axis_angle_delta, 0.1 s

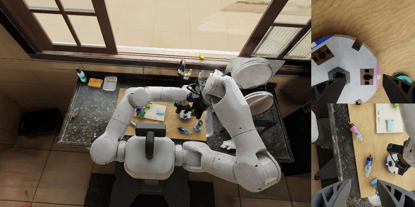R 220 -206 397, 4 24 -97, 99 -17 0, 32. L 396 -196 61, 12 -7 -99, 50 87 0, 56. Camera -178 -25 1209, 47 2 -88, 6 -100 1

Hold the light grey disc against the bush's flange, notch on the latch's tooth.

right position: 0.0 0.0 0.0; rotation: -0.13 0.99 0.01 0.1; gripper: 3.2
left position: 0.0 0.0 -0.4; rotation: -0.61 0.61 0.51 0.2; gripper: 5.6
